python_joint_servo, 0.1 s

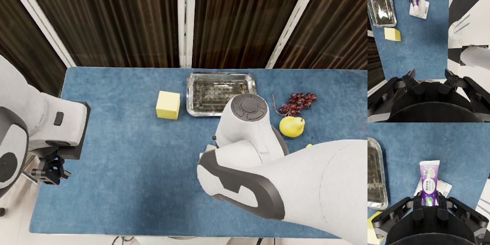R joints 0 7 18 -149 -5 155 59, 414 -109 72, 0 0 -100, -99 -14 0, 37. L joints -1 -41 1 -152 0 112 46, 333 250 312, 1 -1 -100, -100 2 -1, 85. Camera 183 8 842, 40 1 -92, 4 -100 1
right.servo_j([-0.003, 0.115, 0.323, -2.604, -0.087, 2.708, 1.035])
right.gripper.move(0.037)
left.servo_j([-0.019, -0.712, 0.015, -2.659, 0.008, 1.954, 0.796])
left.gripper.move(0.085)

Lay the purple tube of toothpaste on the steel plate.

right.servo_j([0.010, 0.165, 0.317, -2.608, -0.135, 2.760, 1.087])
right.gripper.move(0.000)
